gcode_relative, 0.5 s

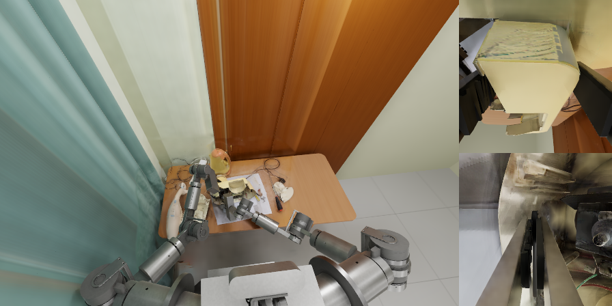R 567 78 34, 66 25 -70, 72 6 70, 4. L 626 91 162, 7 -50 -86, 99 14 0, 55. Camera -58 69 1350, 63 -4 -77, -10 -99 -3

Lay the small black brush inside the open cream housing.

T1 G91 G1 X-0.4 Y0.1 Z0.0 A0.4 B0.0 C0.0 S18.7
T2 G91 G1 X0.0 Y0.0 Z0.0 A0.0 B0.0 C0.0 S45.3
